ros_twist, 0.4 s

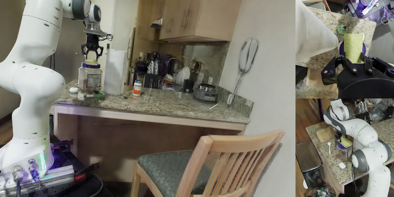R 449 364 190, -11 -21 -97, -86 50 -1, 59. Camera -180 -668 333, 74 61 -28, 66 -74 15

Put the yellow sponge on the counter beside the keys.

twist: {linear: {x: -0.036, y: 0.005, z: 0.074}, angular: {x: 0.01, y: -0.02, z: 0.00}}
gripper: {position: 0.018}
